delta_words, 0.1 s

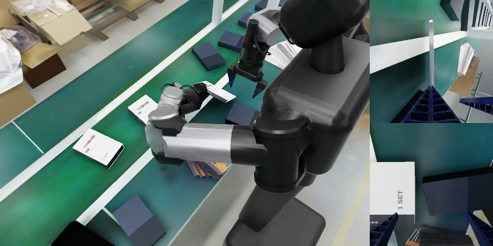R 244 850 752, -7 99 -10, 81 0 -58, 103. L 99 883 762, 50 55 67, 32 -84 44, 2. Camera 977, 0 82 57, 100 0 0

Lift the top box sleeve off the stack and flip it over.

R left 14 down 15 away 26 tipaway 0 L left 2 down 15 near 1 tipnear 2 ccw 1 tipleft 1 open 14
